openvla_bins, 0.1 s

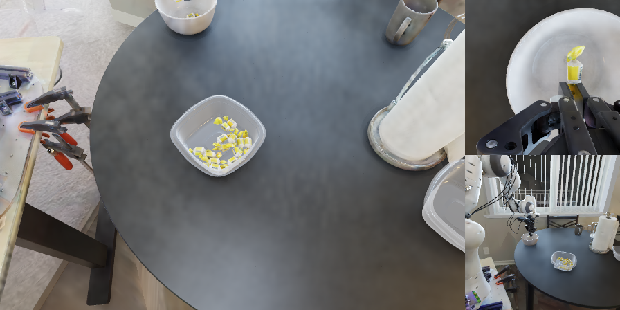R -116 -408 761, -2 48 88, -35 -83 44, 11. Camera 587, 1 -46 -89

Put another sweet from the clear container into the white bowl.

128 131 133 128 128 128 1
